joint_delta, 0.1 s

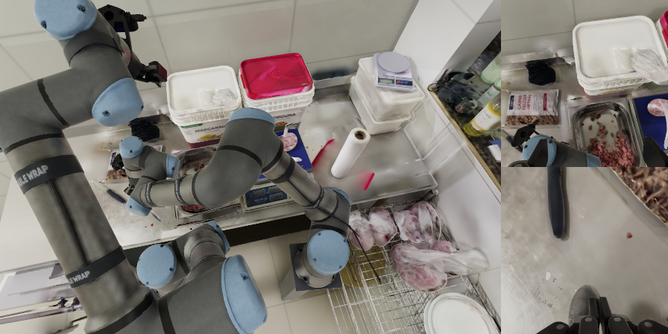R joints -20 -132 -87 -40 98 21, 344 412 93, -6 23 -97, 75 -63 -20, 7. L joints -65 -60 -91 -93 79 22, 380 223 631, 47 2 -88, 0 -100 -2, 87. Camera -167 -18 1122, 50 -3 -87, -8 -100 -1

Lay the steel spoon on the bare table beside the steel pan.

R496469529501501496493 L500500500500500500501
